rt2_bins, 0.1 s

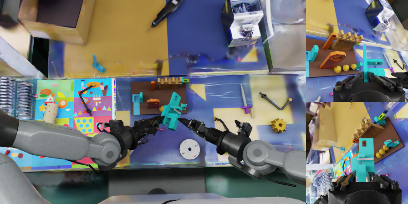R 318 -87 195, 48 65 -59, -24 -55 -80, 29. L 341 -18 168, 49 -64 -60, -25 -76 60, 10. Camera 136 23 1135, 26 -1 -96, -3 -100 0

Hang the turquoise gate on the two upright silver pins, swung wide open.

0 130 119 125 121 121 139 170 128 128 128 128 128 128 255
